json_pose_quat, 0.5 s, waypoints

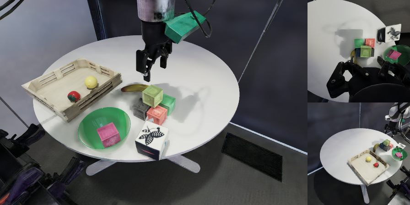R 595 -223 170, 2 -1 -100, -100 5 -2, 88. Camera 242 -436 446, 61 37 -70, 53 -85 1
{"arm": {"position": [0.595, -0.223, 0.170], "rotation": [0.004, -0.690, 0.724, -0.011], "gripper": 0.088}}

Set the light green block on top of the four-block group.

{"arm": {"position": [0.586, -0.220, 0.170], "rotation": [-0.004, -0.685, 0.728, 0.001]}}
